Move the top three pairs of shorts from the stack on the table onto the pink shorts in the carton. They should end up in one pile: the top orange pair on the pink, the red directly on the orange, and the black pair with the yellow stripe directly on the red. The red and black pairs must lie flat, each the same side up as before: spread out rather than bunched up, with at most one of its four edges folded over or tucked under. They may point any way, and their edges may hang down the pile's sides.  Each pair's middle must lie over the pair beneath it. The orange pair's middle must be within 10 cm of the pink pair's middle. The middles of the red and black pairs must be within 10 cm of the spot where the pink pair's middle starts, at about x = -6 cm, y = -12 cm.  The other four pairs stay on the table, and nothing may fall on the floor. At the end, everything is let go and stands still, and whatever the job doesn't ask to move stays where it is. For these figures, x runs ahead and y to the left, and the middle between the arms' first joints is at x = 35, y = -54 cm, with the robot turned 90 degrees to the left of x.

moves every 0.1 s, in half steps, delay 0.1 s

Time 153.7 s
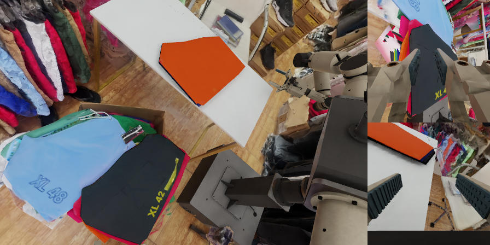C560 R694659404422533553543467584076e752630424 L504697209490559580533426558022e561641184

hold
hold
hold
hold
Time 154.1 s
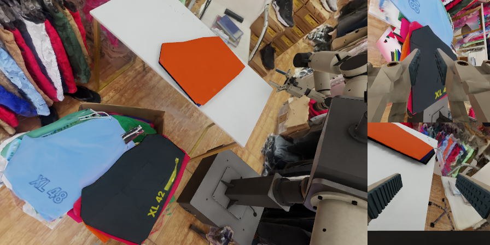C560 R694659404422533553543467584076e752630424 L503696208491559580534426558022e560639183

hold
hold
hold
hold
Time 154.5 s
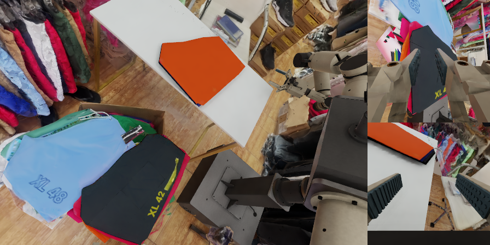C560 R694659404422533553543467584076e752630424 L503696208491559580534426558022e560639183

hold
hold
hold
hold
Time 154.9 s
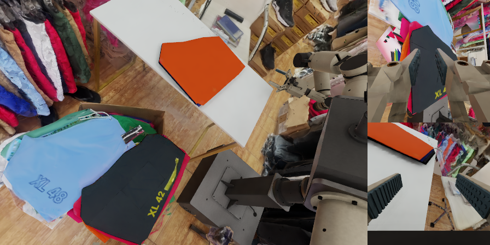C560 R694659404422533553543467584076e752630424 L503696208491559580534426558022e560639183

done
